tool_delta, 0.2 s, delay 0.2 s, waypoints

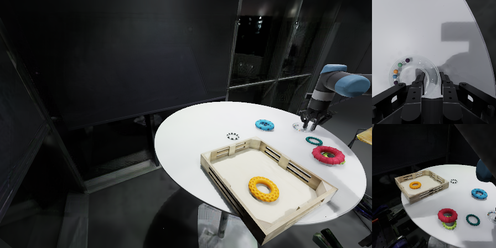R 636 405 669, 0 100 0, 91 -1 -42, 22. Camera 430, -1 49 87, 100 2 0

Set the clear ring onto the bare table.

R502499500500501500509
